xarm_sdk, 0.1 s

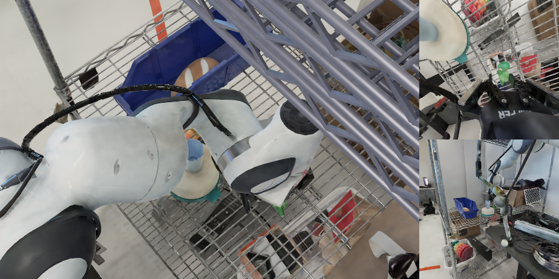R 717 -26 40, -3 1 -100, 93 -38 -3, 53. Camera 357 -274 1140, 28 35 -89, 79 -61 0
arm.set_servo_cartesian([717.5, -26.0, 40.4, -178.2, 0.1, 67.8])
arm.set_gripper_position(504)

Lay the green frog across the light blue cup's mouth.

arm.set_servo_cartesian([729.7, -26.6, 22.7, -180.1, 0.4, 66.3])
arm.set_gripper_position(503)
